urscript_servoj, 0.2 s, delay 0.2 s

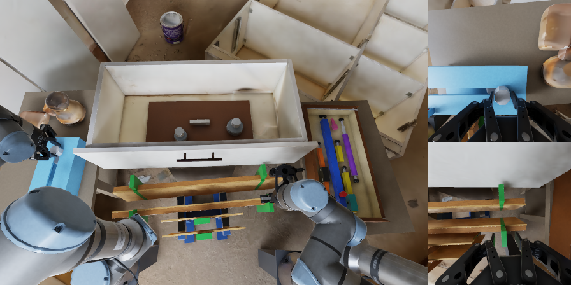R joints -34 -54 -144 -68 86 48, 266 -231 641, 10 1 -99, 13 -99 0, 52. L joints -41 -94 -113 -63 90 -42, 412 621 652, -1 0 -100, 100 1 -1, 46. Camera 148 6 1476, 37 -1 -93, 4 -100 2
servoj([-0.5983, -0.9491, -2.5064, -1.1886, 1.4937, 0.8364]) # right
rq_move(103) # right
servoj([-0.7107, -1.6389, -1.9748, -1.1034, 1.5758, -0.7320]) # left
rq_move(122) # left

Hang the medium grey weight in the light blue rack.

rq_move(104) # right
servoj([-0.7102, -1.6034, -1.9217, -1.1900, 1.5750, -0.7316]) # left
rq_move(64) # left
